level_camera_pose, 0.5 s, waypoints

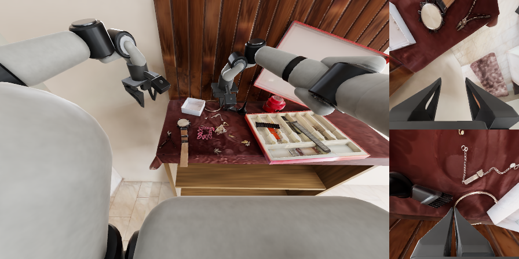R 126 355 515, 0 100 9, -100 1 -8, 3. L -171 275 414, 0 100 1, -56 1 -83, 51. Base. Camera 373, 0 72 70, 100 -1 0
R532589379500600509400501492003 L457569354500600501444501417051 B500500500

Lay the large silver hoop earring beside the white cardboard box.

R532590379499600508400500492000
